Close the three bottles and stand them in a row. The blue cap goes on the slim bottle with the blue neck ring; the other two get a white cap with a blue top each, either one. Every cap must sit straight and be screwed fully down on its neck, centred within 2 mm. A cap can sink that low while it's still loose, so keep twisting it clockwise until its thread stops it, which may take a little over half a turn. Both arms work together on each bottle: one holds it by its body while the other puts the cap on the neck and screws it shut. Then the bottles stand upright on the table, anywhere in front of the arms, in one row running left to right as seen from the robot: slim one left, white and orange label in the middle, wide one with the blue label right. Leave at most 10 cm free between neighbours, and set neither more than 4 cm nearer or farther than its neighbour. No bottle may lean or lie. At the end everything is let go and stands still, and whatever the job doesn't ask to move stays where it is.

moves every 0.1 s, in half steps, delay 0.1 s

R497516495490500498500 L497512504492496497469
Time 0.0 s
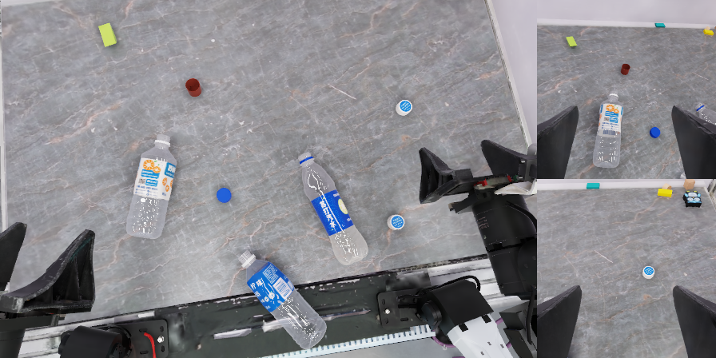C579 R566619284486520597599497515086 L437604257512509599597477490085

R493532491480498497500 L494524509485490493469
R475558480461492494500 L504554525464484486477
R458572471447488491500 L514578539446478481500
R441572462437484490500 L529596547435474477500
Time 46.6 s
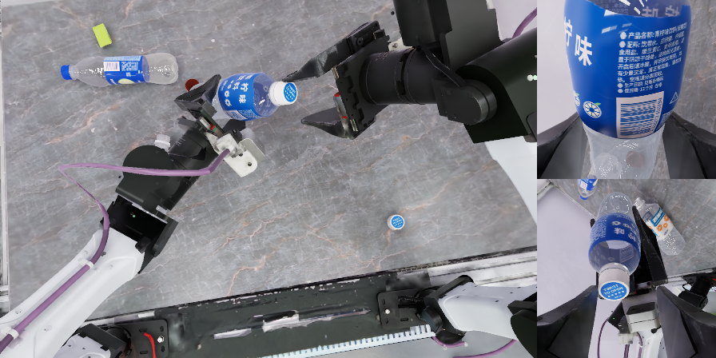C579 R512613297445579528543555429055 L487635310561506579559564450062

R506456426512438500500 L535528534484504461490
R514482425523414496500 L581536572479510452490
R522518427526396490500 L614532608478514450490
R534566427521392485500 L638506632484514449490
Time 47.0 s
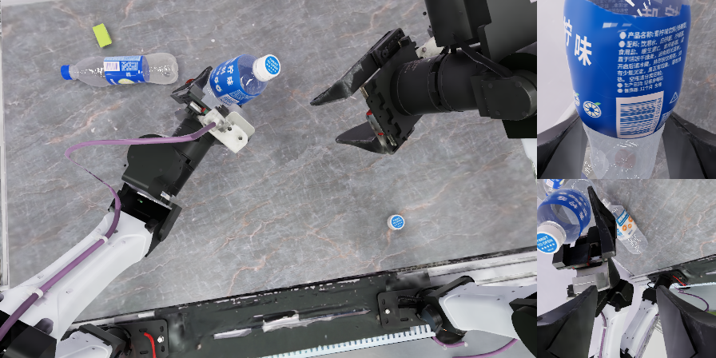C579 R524613289455587519567547443055 L487642323553503585574547452062

R540592428517390483500 L644494635488512449490
R546604432517394485500 L647506628486512451490
R548602443520398487500 L648524624483512453490
R550602455522402489500 L650558610482514450490
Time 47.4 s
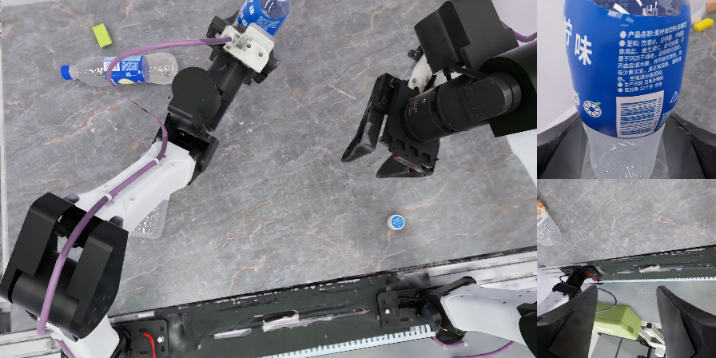C579 R539631277472596498594527478055 L499638350547489588587524456062

R548608467524404492500 L652590596480516450490
R545614483525406494500 L629622552482520463490
R546620493527408494500 L607638514484520475490
R545624499527410494500 L584630481486522490490
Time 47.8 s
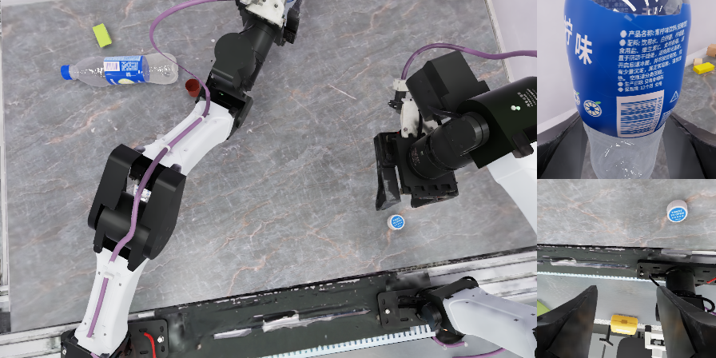C579 R553645267490599489598512514055 L509649367542483589591503458062

R544626503527414494500 L578598472495522495490
R528612505522428502500 L576558470502522498490
R513598504517442507500 L576536468504524501490
R483564519515462517500 L576522468504524503490
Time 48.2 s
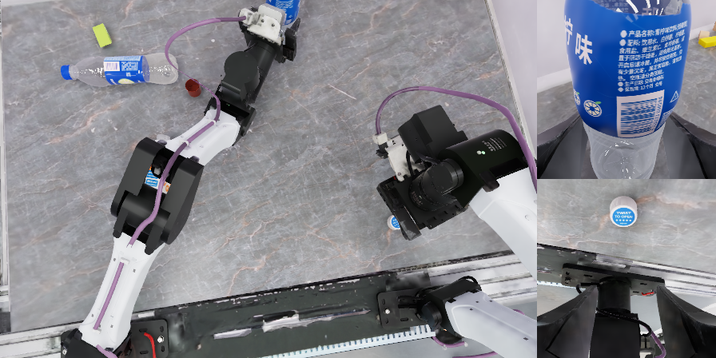C579 R569664259511599488585497552055 L510666368540486591591496459062

R461540530516478523500 L577518466501524504490
R445524538516488529500 L577518466501524506490
R440522533513492531500 L577520466501524506490
R441520527511494530500 L577522466501524508490
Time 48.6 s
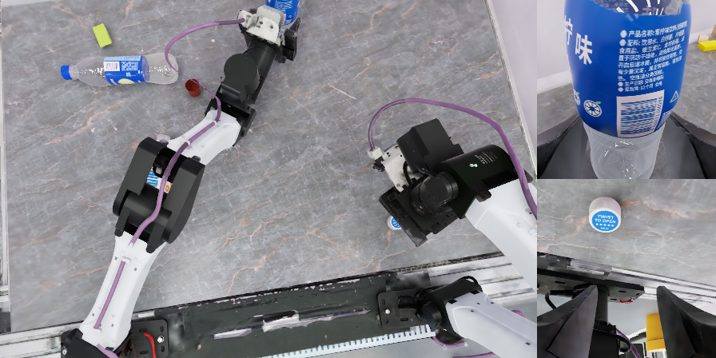C579 R571666259514599491580494559055 L510665368540485590591495459062

R440520523509496530500 L577522466501524508490
R442518519507498530500 L570522469499522508490
R446516518508500528500 L553522474499518508490
R453512515504500523500 L527520486497512508490
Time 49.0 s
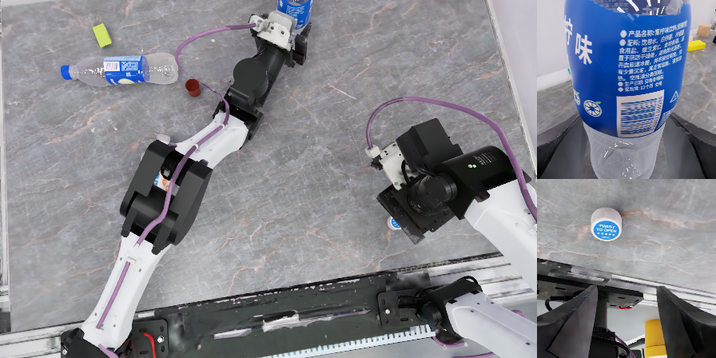C579 R570668261511599494580495560055 L517665365545484588589495454062

R464508510503500519500 L505520497497506506490
R473504504502502514500 L491516503497502506490
R484502499498502510500 L491516505
R492500497 L491514505
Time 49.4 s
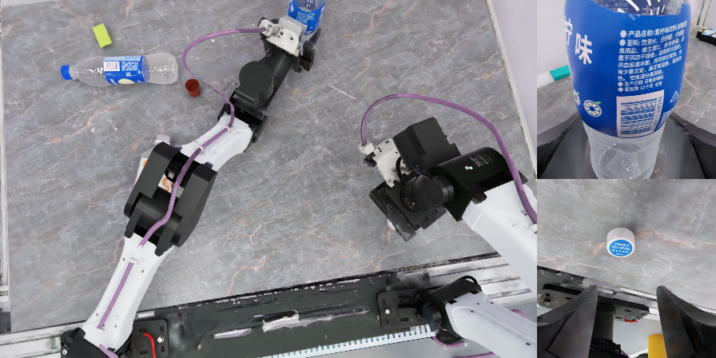C579 R565669263503600496579500561055 L521666363550484585586497449062

R499500496 L493514503
L493514503
R504500499 L493514503
R504500499 L493514503
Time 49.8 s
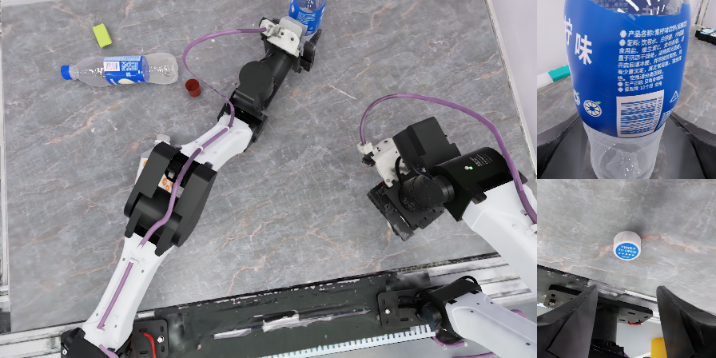C579 R564669262501600496580502560055 L521666362550484585586498449062

R504500499 L493514503
R504500499 L493512503
R504500499 L493512503
L493512503
L493512503
L495512503
L496512501
L496512501
L498512502
L498512502
L498512502
L498510500
L498508500
L498508500
L498508500
L498508500
L498508500
L498508500
L498508500
L498508500
L498508500
L498508500
L498508500498498500525
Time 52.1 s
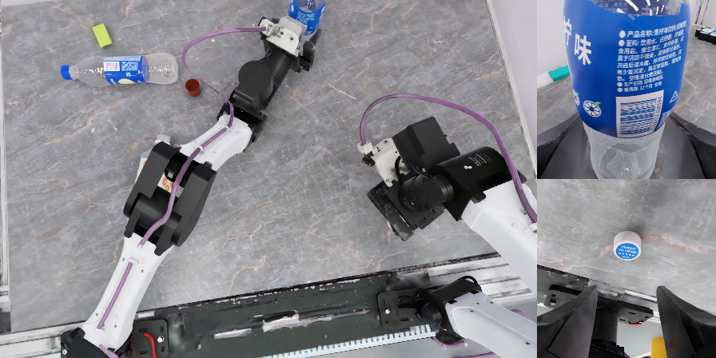C579 R564669262501600496580502560055 L521666363551484585586498448062

L498508500498498500525
L498508500498500500524
L507472497509502495500
L516422499520504489500
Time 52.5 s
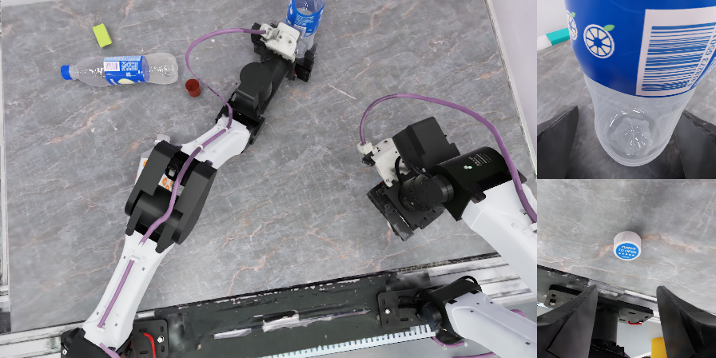C579 R564669262501600496580502560055 L517681363548500588587498452085

L522396500527506484500
L518398501527504484500
L511400496520504487500
L504408488513504492500
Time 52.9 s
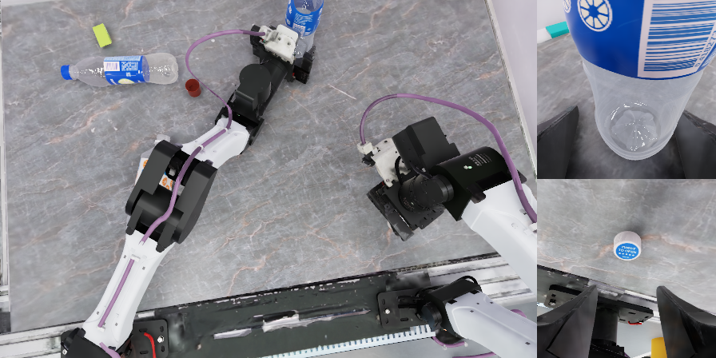C579 R564669262501600496580502560055 L518680363548497587587498452085

L486412459495502503500
L471416432480502511500
L453420405465500519500
L444418394456498521500
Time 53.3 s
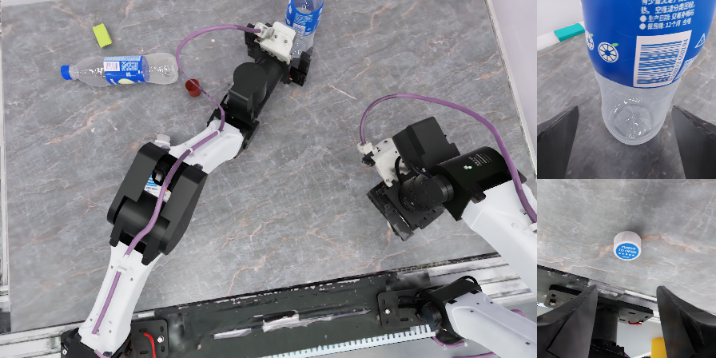C579 R564669262501600496580502560055 L513670354548506587588498452085

L428434381448494522500
L416460369440490523500
L397496362433486524500
L385522360431484527500
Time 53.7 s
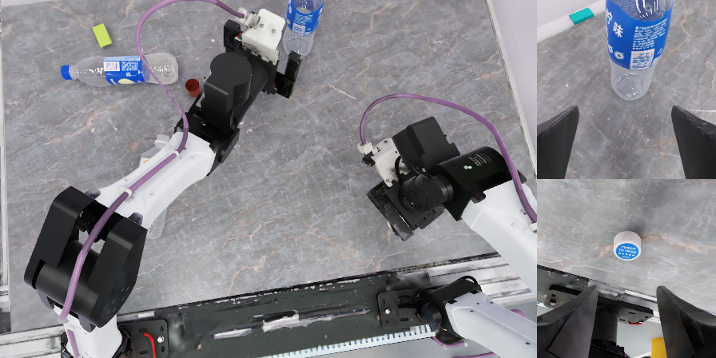C579 R564669262501600496580502560055 L502653337545528585589495454085

L375538358429484527500
L367544359429482527500
L361546358431480527500
L362544354431482525500
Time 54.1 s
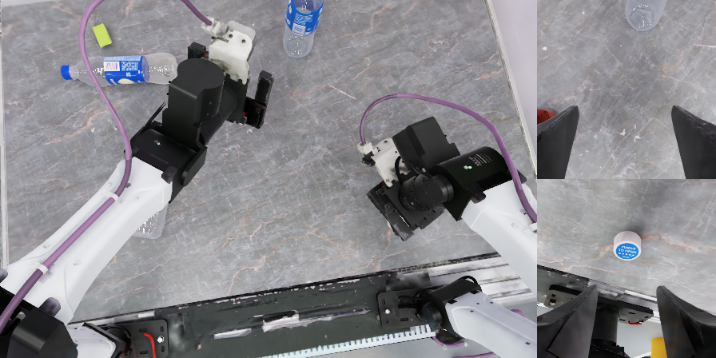C579 R564669262501600496580502560055 L488652320537552577592493461085

L366546350433482525500
L369546347433484524500
L373550345433484524500
L376552344434486522500
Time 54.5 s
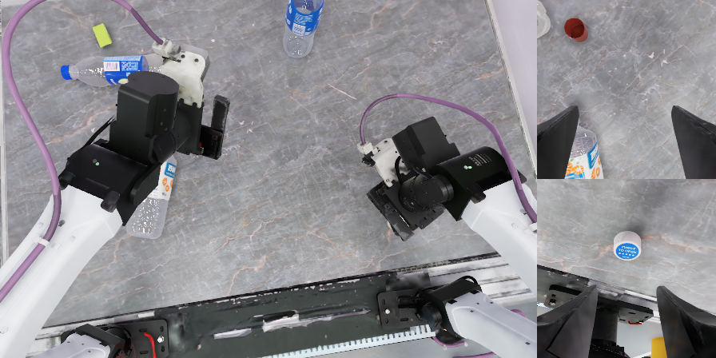C579 R564669262501600496580502560055 L468653302523573564596495471085

L381558347434486522500
L386562345434488520500
L406560367443490517500
L425556386451492512500
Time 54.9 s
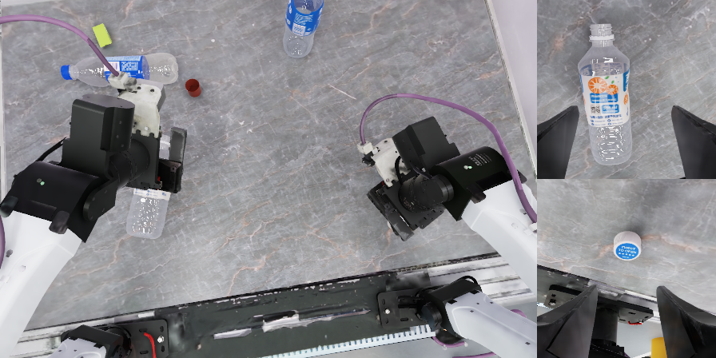C579 R564669262501600496580502560055 L449657283510588545598497483085

L456542422466498509500
L478530448477502504500
L493518468484504501500
L498514477488504500500
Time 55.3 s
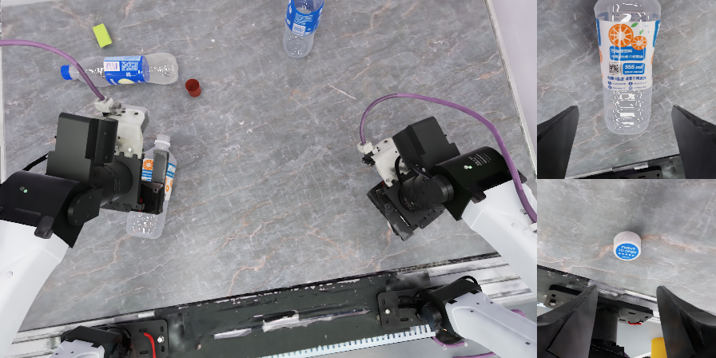C579 R564669263501600496580502560055 L442661274505594534599499486085

L497514479490502500500
L497514481490502500500
L499514484492502501500
L498510488492502501500
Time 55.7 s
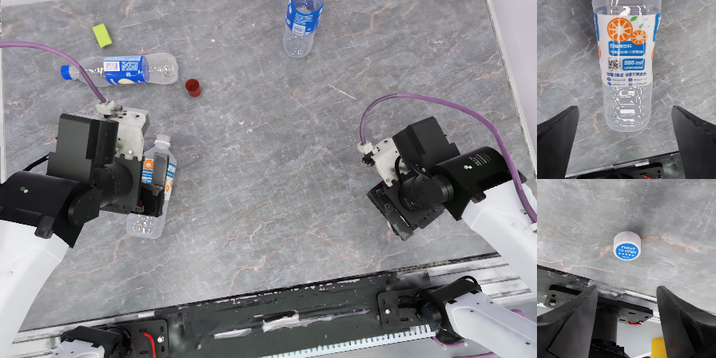C579 R564669263501600496580502560055 L442662272505595531599499485085

L499508492
L501504496
L500504500
hold
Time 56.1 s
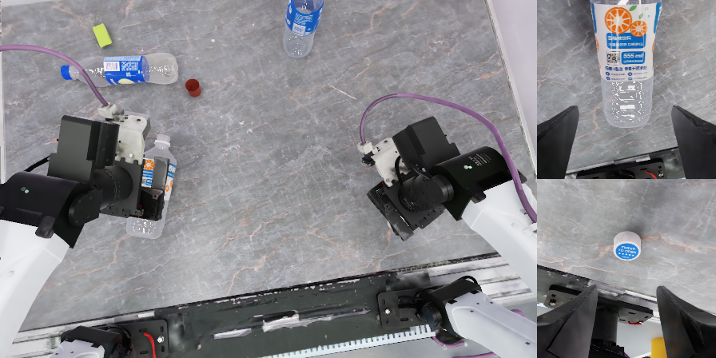C579 R564669263501600496580502560055 L442663271506596529599499485085

L500504502
hold
hold
hold
hold
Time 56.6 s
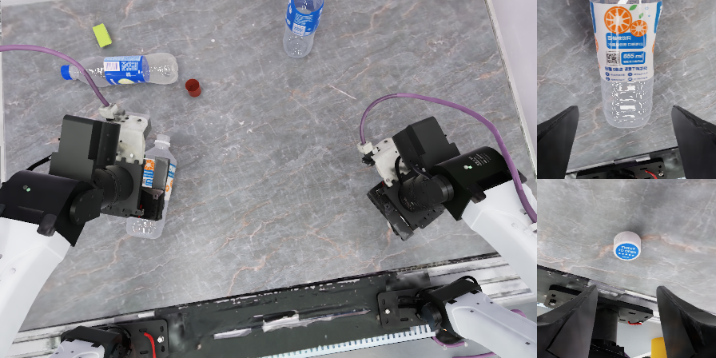C579 R564669263501600496580502560055 L442663270505596528599499485085

hold
L500508500494498501500
L500518498488498502500
L505562509477498504500
L509598522471498505500
R497510508504500501500 L508600515475498504500
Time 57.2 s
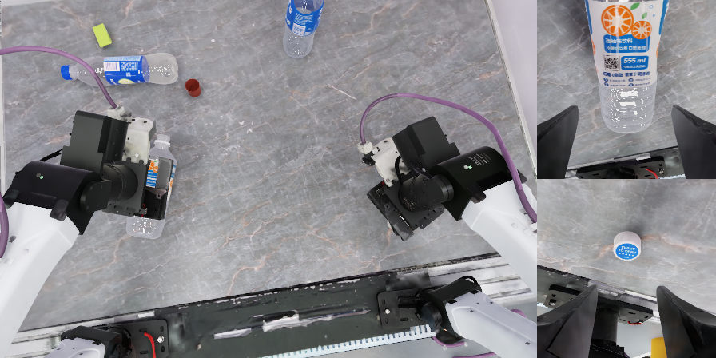C579 R564669263501600496580502560055 L442669269503598519599499485085

R493520515508500503500 L507586509485498504500
R494552513506500501500 L507538509
R495584507 L505512509506498499500
R502594490496500497500 L505502509506498499500
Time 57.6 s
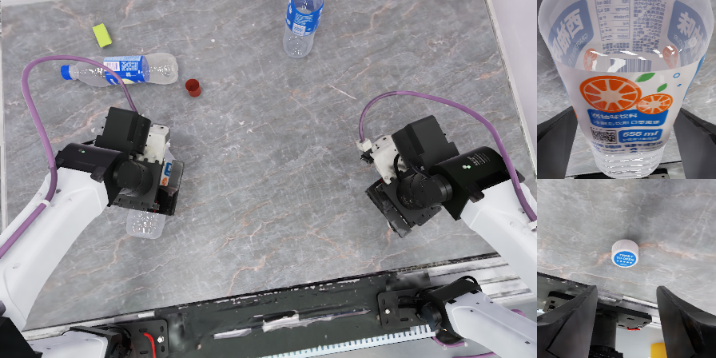C579 R564671264500600498580501560055 L442682269501600507599500485085

R505582485494500497500 L503500507
R501548494 L504500501
R498528500
R498516498
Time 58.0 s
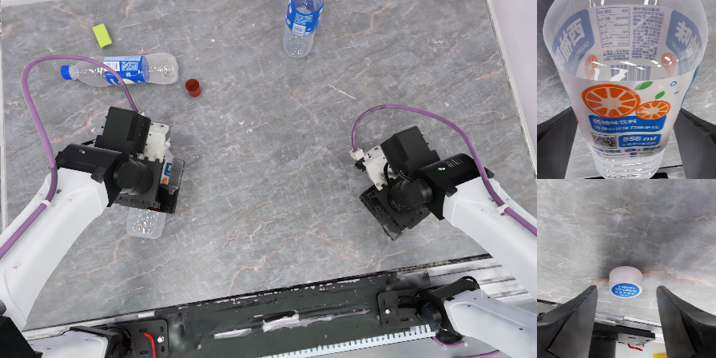C579 R564682263502600495580502560055 L442683270501600509599500485085

R501514492
R502514488 L500496502502498500460
R502514486 L500496502502498500460
R502512486 L500496502502498500460
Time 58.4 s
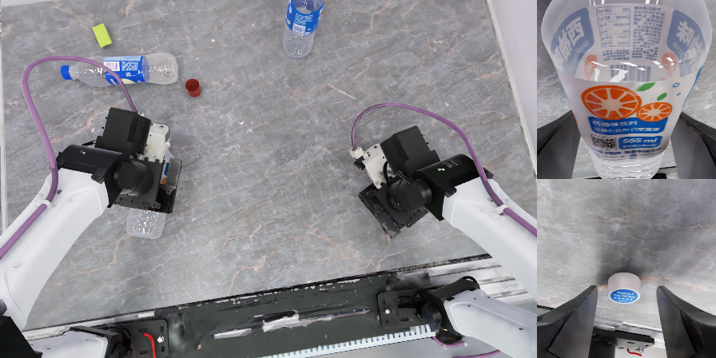C579 R564682263501600496580501560055 L442683270501600509599500486064

R501506492 L500496502502498500460
L500498502502500500460
L500498502502500500460
hold
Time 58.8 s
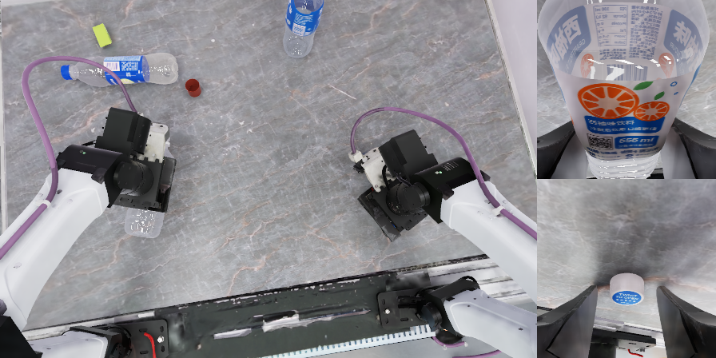C579 R564683262502600495580501560055 L442683270501600509599500487053

hold
R500502498500500502460 L499484496498502500490
R500502498500500502460 L498470489496502501490
R502486488496500501460 L502440502514512500490
R506470479490498498472 L505414519534524502490
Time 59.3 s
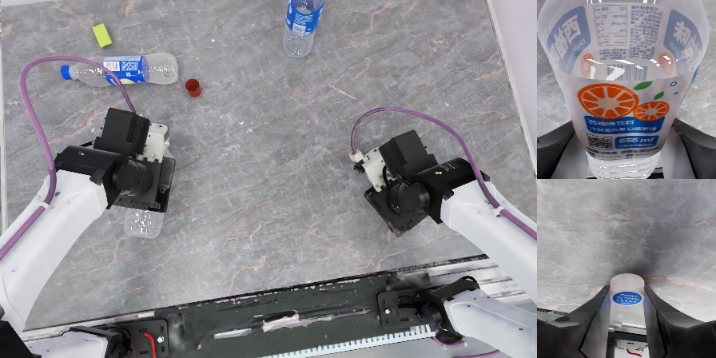C579 R565683262503600496580500560029 L442681269501600509599500487053

R500428490502470500472 L520394540553534499490
R493386507516444501472 L531392548561542500490
R466348537532418505490 L542408555561544502490
R449330554541404507490 L547422560558544505490
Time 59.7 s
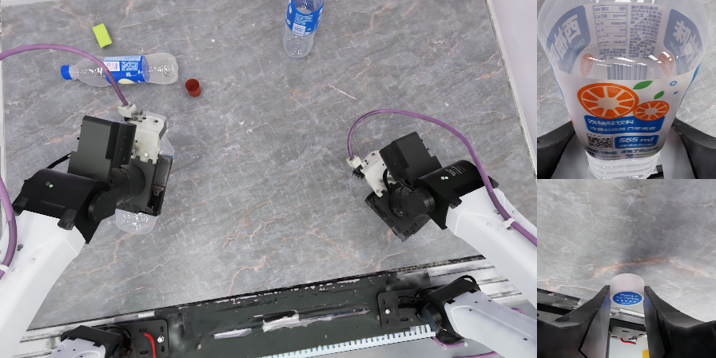C579 R563676262503600499571499570029 L445665274507594534597502474053

R438338555538400502490 L555428570560544506490
R435348552535400498490 L562426579566544505490
R428354553535402496490 L569426586570542503490
R422354558539402496490 L574426591573542502490
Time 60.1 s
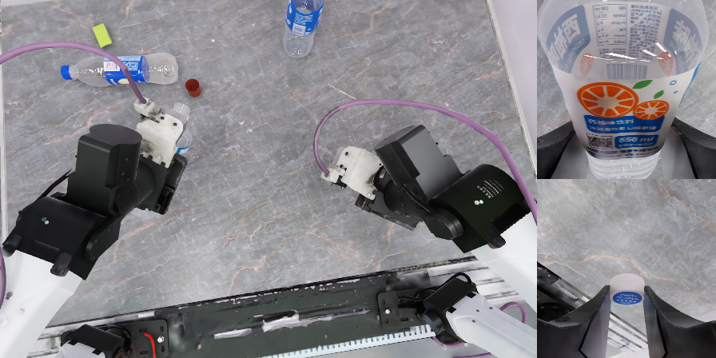C579 R549649271490597522527481594029 L454654282518579558588514455053

R416358557539402496490 L580428594575542500490
R409364558539402494490 L582430594577542498490
R402364557541400495490 L586430591579542499490
R396364554543396497490 L593424590582544497490
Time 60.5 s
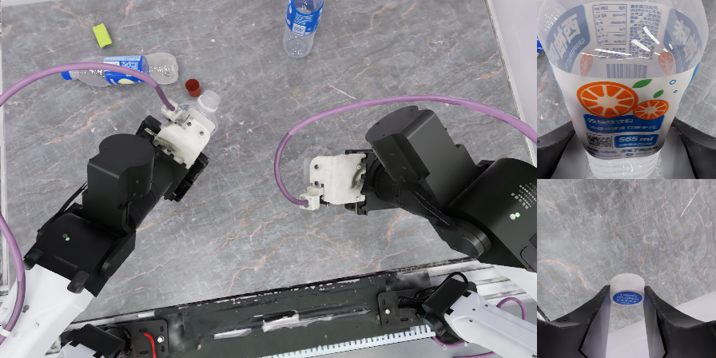C579 R535629280477591535485462591029 L464649292530560574578529445053

R389368549547392500490 L597420587584544496490
R383370546548386502490 L602424582584546496490
R382388537550384502490 L599434573582546495490
R383400534552382502490 L601434565580546497490
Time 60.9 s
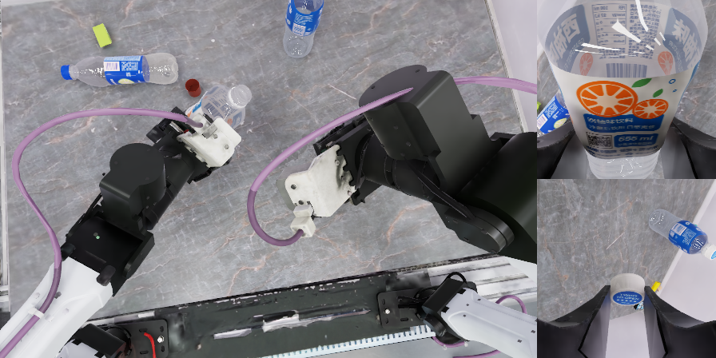C579 R521614287461584538451446568029 L474644301543538582569544443053

R417438523542400503490 L586446555567538497490
R444460517534420504490 L574456543555532497490
R470470511523448506490 L551462525541522497490
R479470507519466507490 L534466514529516497490
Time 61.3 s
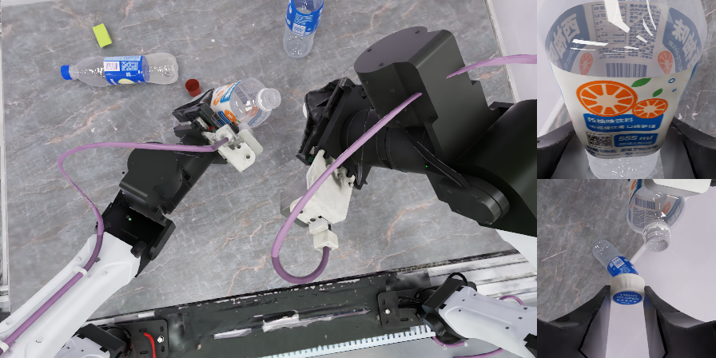C579 R512608291447580529426440531029 L485642309557517580559559445053

R479474503513478508490 L523470506521510497490
R483476503509486508490 L519476505517508497490
R487478504507490507490 L517484505512506498490
R489480504505492507490 L517488505510506500490
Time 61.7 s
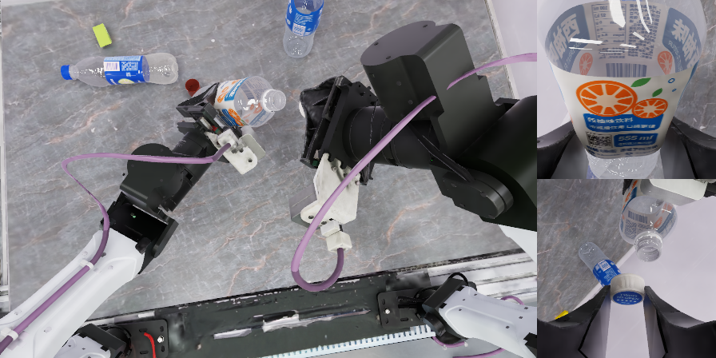C579 R510608290445579528424439523029 L486639310559512580559561447053

R491480505505494507490 L513494504508506499490
R493482505505498507490 L510496504
R493484503503498505490 L506494503
R496486501 L502494502
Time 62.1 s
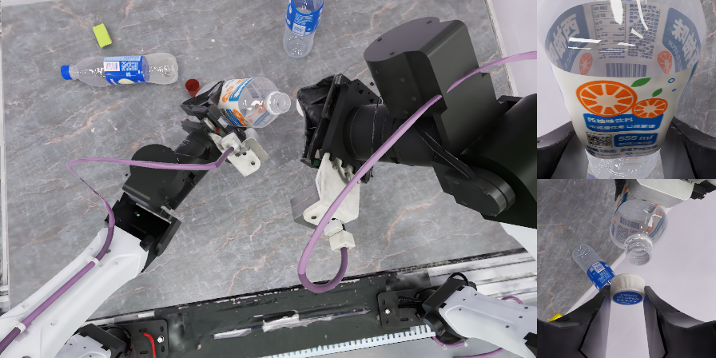C579 R509606291442577527425437521029 L488638310562509578557563447053

R500490502 L500496502
hold
R502506498
R502508498
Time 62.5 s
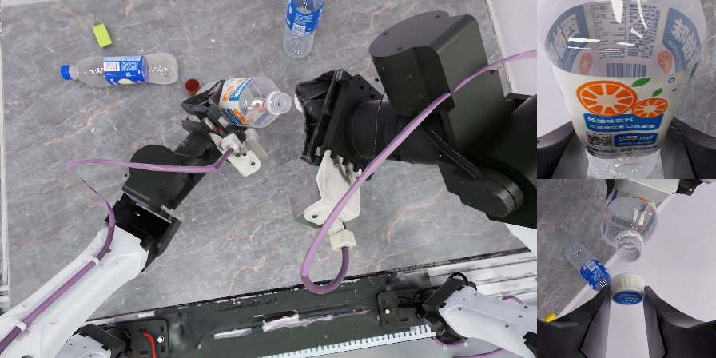C579 R509605291441576528426435519029 L488638310562508578558563448053

R502506498
R502506498
R503506496
R503504496
R503504496
R503504496
R502504498
R502504498
R502502498
hold
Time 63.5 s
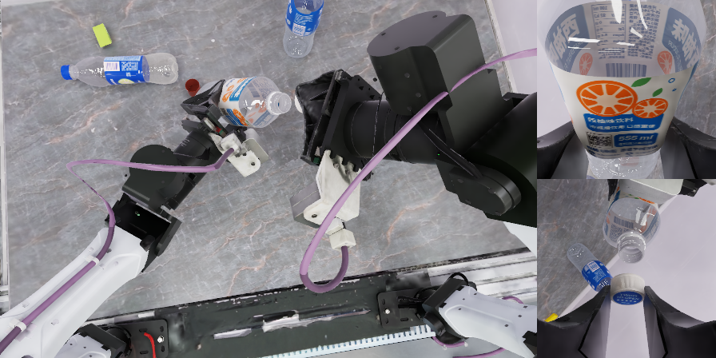C579 R509605291441576527426436520029 L488638310562508578557563448053

hold
hold
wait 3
R488510502509500497490
R473518502517500495490
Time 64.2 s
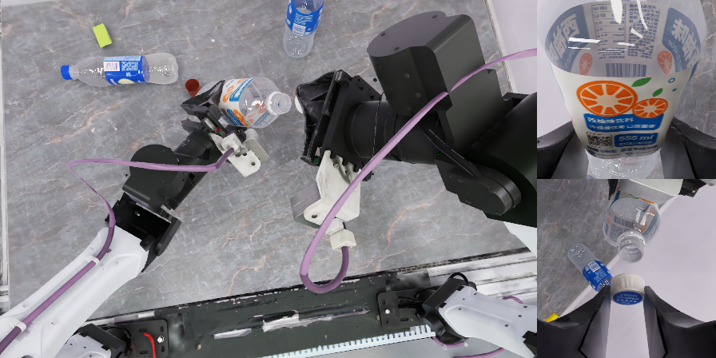C579 R509605291442577528426436520029 L488638310562509578557563447053

R469524505517500497490
R468514509516500501490
R477496518515502507490
R478494521515502509490
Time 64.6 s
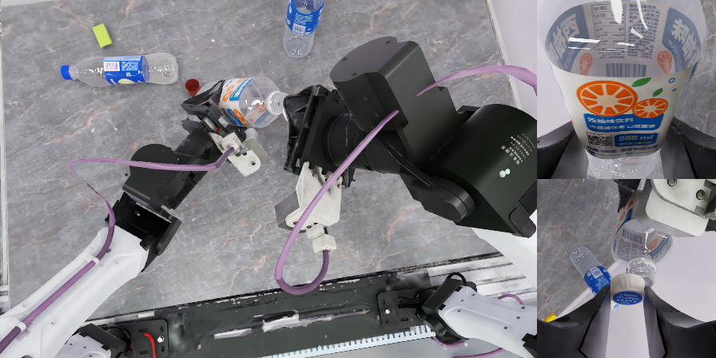C579 R506612291446579529422440517029 L488638310562509578557563447053

R470510519511500508490
R462526520509498506490 L500494500
R467522513505498505490 L500488500
R478516511 L500486500
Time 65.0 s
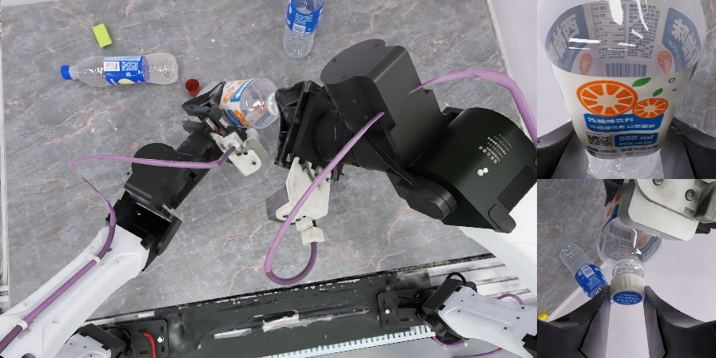C579 R502614293444576533423437514029 L488640310561511578557562446053

R485510508495508505490 L500486500
R487512506489516508490 L502486500
R487516504475530514490 L502486500
R489520504465542519490 L502486498
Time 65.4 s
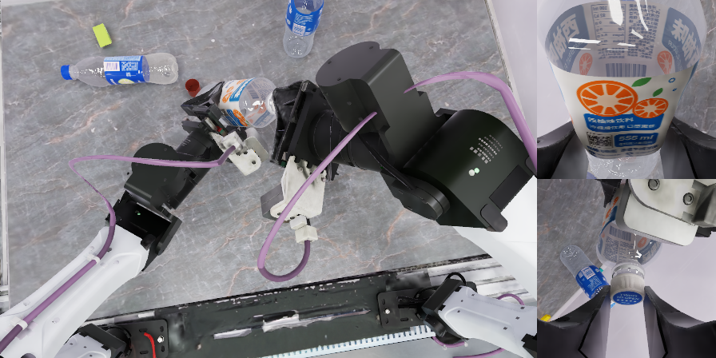C579 R502614294444575534426436520029 L488640310561511578557563447053

R488520502456552521490 L502486498
R488518502452556522490 L502486498
R488512502449558524490 L502488498
R485508504449560526490 L504488499
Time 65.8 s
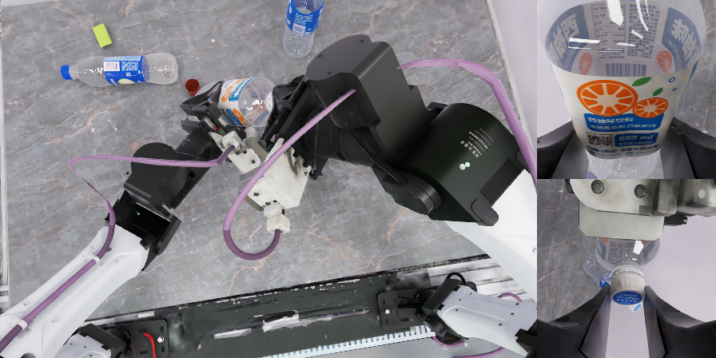C579 R501614295443575534442435548029 L487640310561511579557563447053

R488508502463544518490 L505488497
R489510502474528512490 L505492497
R492512501485514506490 L505496495
R492512501491508503490 L505496495
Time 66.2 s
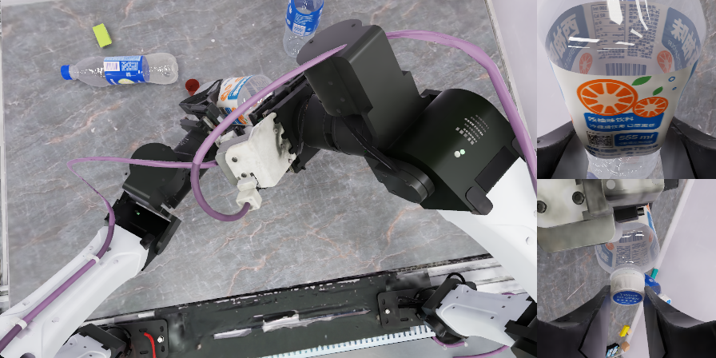C579 R500613295443575533457438566029 L487639311560510579558563448053

R492512501494504501490 L505496495
R492512501 L505496497
R492512501 L505498497
R492512501 L505496497
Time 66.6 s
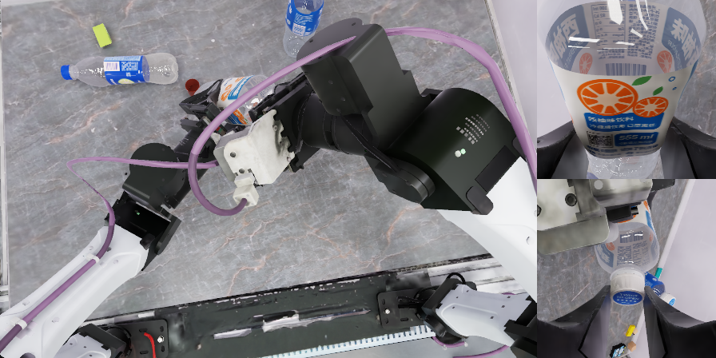C579 R500613295443575534459439568029 L487639311561510579558563448053

R492512501 L505496497
R492508501 L505494497
R492506499 L505492497
R494504499 L505490497
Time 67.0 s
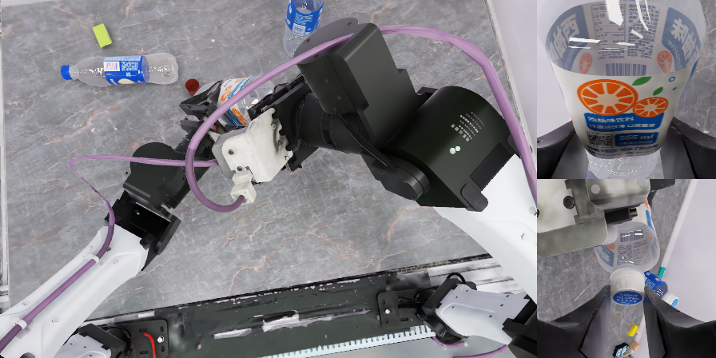C579 R500614296444576533459440569029 L487640311560511579557563447053

R494504499 L507490497
R494504499 L507488497
R494502499 L507490497
R494502499 L507490497
R494502499 L507490497
R494502499 L506488499
R494502499 L504488499
R496502499 L504488499
R496502499 L504488499
R496502499 L506488499
R497504495489510504490 L504488499
R499508494480520509490 L504490499
R497510491460544520490 L504490499
R496512489445560527490 L504492499
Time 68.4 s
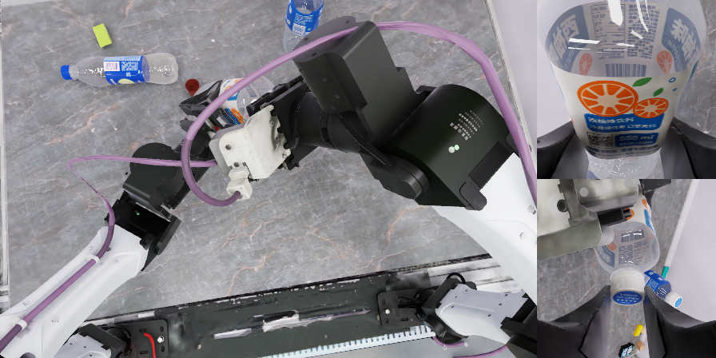C579 R500613296444576533464442573029 L487640311560511579558563448053

R496516487434574534490 L504494499
R498518488427580537490 L504494499
R500520488423584538490 L502494498
R500522488421586540490 L502496498
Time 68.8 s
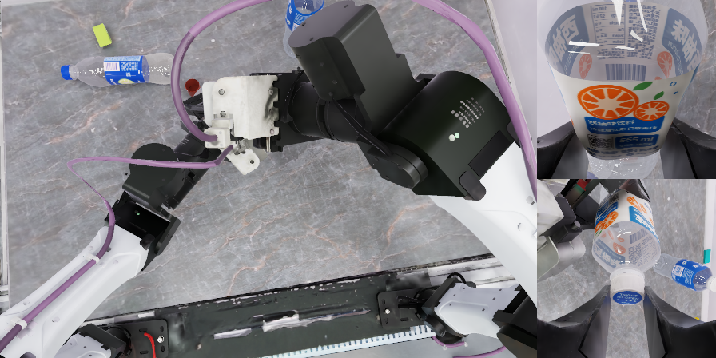C579 R500613296444576534505462593029 L487639310561510579558563447053

R500522490419588539490 L502496500
R497520491416588541490 L502494500
R494514497416590543490 L500492502
R492510499418592543490 L497492504
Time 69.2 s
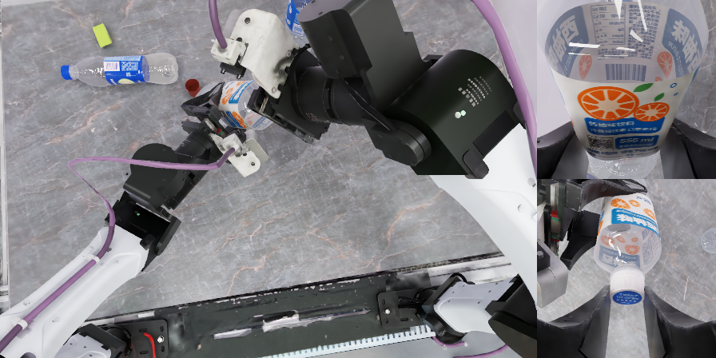C579 R501613296443576531540492591029 L488640310562511578556563446053

R497512504418594543490 L497490504
R503514509416598541490 L497490504
R501514506434576534490 L497490506
R497514504452552522490 L495490507
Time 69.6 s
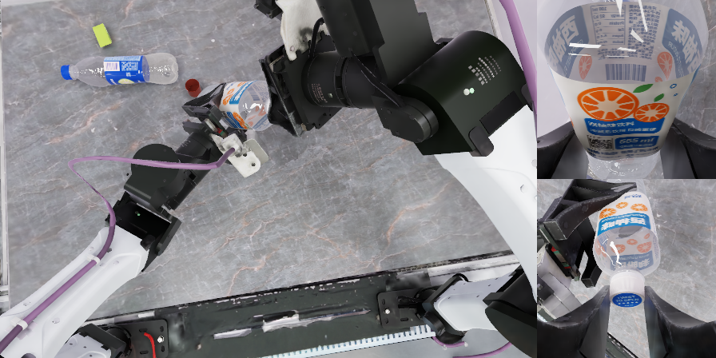C579 R502614297441575530573533560030 L488640309562511577557562446053

R498516502472530512490 L495492507
R501514506483518505490 L493492507
R510504502489512502490 L495494507
R516496499491510503490 L495494507
